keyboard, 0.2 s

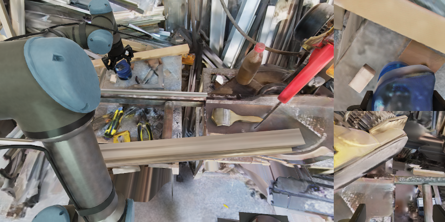R 698 339 259, 2 88 47, 100 0 -5, 87. L -246 693 610, 0 100 0, 81 0 59, 74. Camera 752, -4 88 47, 100 4 0

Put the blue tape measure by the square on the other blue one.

L> f2 x40
